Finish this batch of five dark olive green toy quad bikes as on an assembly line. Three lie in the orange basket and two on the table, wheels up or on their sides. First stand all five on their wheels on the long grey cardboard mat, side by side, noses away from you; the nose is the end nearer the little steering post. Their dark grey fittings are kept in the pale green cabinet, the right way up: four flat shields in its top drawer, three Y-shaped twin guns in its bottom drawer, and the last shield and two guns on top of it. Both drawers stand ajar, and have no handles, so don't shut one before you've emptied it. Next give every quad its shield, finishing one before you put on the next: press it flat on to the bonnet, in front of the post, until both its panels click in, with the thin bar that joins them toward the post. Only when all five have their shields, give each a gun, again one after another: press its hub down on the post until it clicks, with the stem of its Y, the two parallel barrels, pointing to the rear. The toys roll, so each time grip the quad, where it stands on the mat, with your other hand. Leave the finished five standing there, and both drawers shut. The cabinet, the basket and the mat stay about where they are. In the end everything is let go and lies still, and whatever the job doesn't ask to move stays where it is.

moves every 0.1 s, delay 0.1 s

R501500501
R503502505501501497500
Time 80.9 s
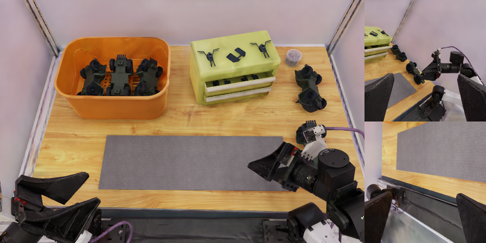C559 R551688329442546567566575506085 L459634300564465569548449429085

R506504511501501493500
R510506517502500488500
R516508524503501483500
R522507529505501479500
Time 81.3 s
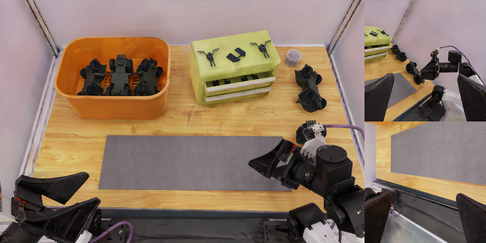C559 R554692334449553568572569500085 L459634300564465569548449429085

R526504531507498477500
R532501535508497475500
R539500539508497473500
R543501539507494472500
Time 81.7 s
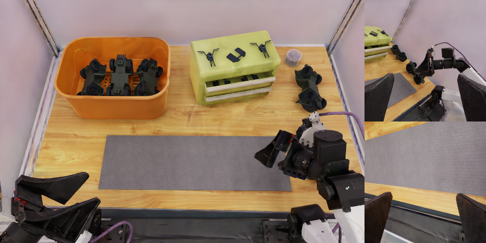C559 R564699342464565567585552496085 L459634300564465569548449429085

R547501538506492472500
R553502537505491472500
R555503534504489474500
R556503530503488475500
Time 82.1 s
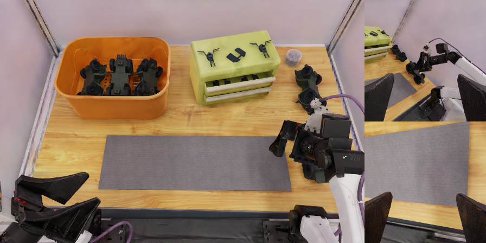C559 R579705351480576562595530495085 L459634300564465569548449429085

R556503526502487477500
R554503522501486480500
R551500519502486482500
R546500517502487484500
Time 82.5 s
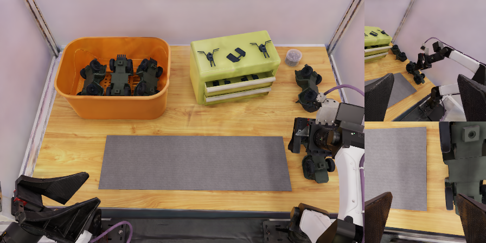C559 R596711356490584554599513499085 L459634300564465569548449429085

R538499514502487487500
R529496512503489490500
R521492512504491492500
R512489512506493494500
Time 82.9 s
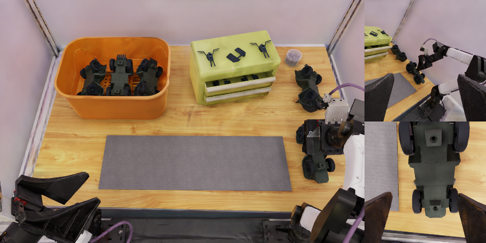C559 R606715356493587549600505505085 L459634300564465569548449429085

R506487512506494496500
R504487511506495497500
R503487510506496498500
R503487510506497498500
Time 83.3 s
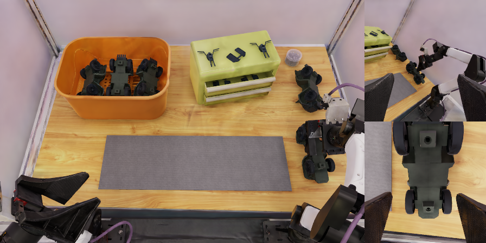C559 R607715357493587550600503509085 L459634300564465569548449429085

R503487510506498499500
R502489509505498499500
R501492506504499499500
R500496503
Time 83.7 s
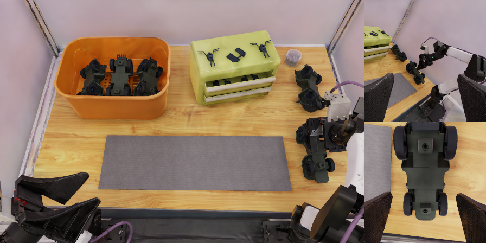C559 R608712359493584553599501511085 L459634300564465569548449429085

hold
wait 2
L500499502
L500497508498500498500
L500493518496500495500
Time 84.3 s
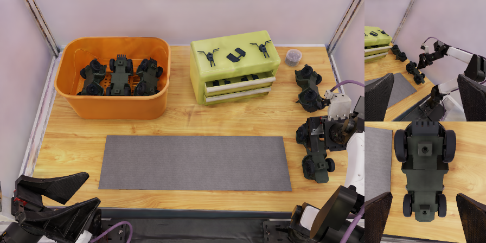C559 R607712359493584554599501511085 L459634300564465569548449429085

L501489532494501492500
L502486545491501488500
L505483555490500484500
L508481560489498481500
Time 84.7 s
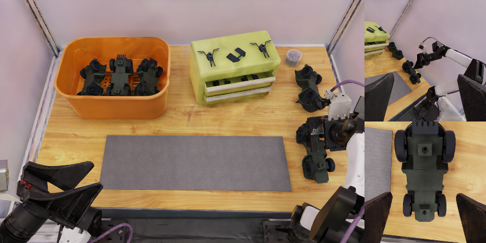C559 R607712359493584554599501511085 L461634310565469569542438433085

L511480562489497478500
L515482562489498475500
L520486560489498473500
L525491555488499471500
